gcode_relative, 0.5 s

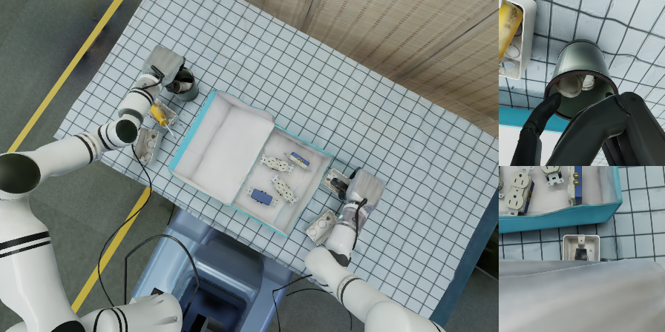R 471 -196 97, 6 36 -93, 99 -16 0, 40, tips -20 91 120, -37 124 141, -31 78 85, -43 79 67, -60 77 59. L 530 394 101, 5 -26 -97, 99 17 1, 50, tips 11 89 124, 30 130 147, 30 81 88, 41 81 70, 55 84 57. Camera 346 61 905, 6 3 -100, 45 -90 0

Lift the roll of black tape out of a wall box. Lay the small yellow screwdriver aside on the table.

T1 G91 G1 X0.0 Y0.0 Z0.0 A0.0 B0.0 C0.0 S37.0
T2 G91 G1 X-14.8 Y-9.3 Z35.1 A-0.9 B-6.9 C-0.2 S54.9
